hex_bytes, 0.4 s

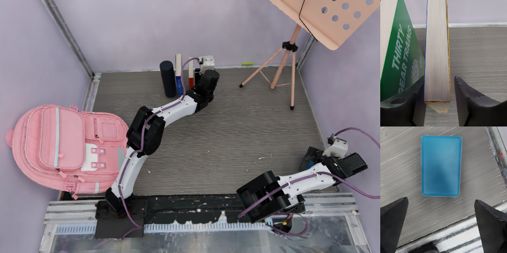R 456 877 313, 27 77 58, 91 0 -42, 85. L 33 803 726, -2 28 96, 100 1 1, 30. Camera 964, -3 86 51, 100 4 0

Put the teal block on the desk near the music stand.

8008008008008008000008138057FF7F98197F68E4
